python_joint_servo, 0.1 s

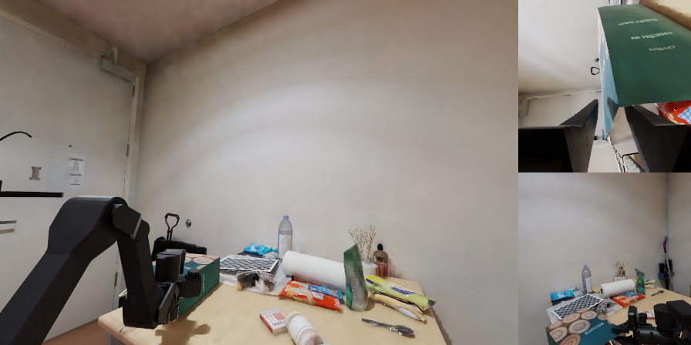R joints 15 125 55 65 -22 92, 502 206 115, 79 60 -9, -11 0 -99, 30. Camera -38 -298 387, 92 37 10, 37 -93 3
arm.servo_j([0.269, 2.183, 0.962, 1.131, -0.377, 1.608])
arm.gripper.move(0.030)

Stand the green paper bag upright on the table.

arm.servo_j([0.267, 2.185, 0.973, 1.124, -0.380, 1.608])
arm.gripper.move(0.000)
